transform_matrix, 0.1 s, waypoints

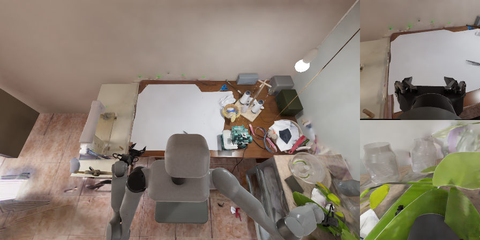R -246 -1012 195, -30 -80 -51, -93 36 -1, 53. L 298 326 201, 79 -24 -57, -27 -96 2, 89. Camera -121 -28 1427, 47 3 -88, 2 -100 -2
right matrix: -0.195 -0.934 -0.300 -0.246 -0.475 0.358 -0.804 -1.012 0.858 -0.014 -0.514 0.195; gripper: 0.053
left matrix: 0.549 -0.272 0.790 0.298 -0.137 -0.962 -0.236 0.326 0.825 0.021 -0.565 0.201; gripper: 0.089

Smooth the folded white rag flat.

right matrix: -0.193 -0.931 -0.309 -0.256 -0.496 0.365 -0.788 -1.006 0.846 0.001 -0.532 0.189; gripper: 0.048
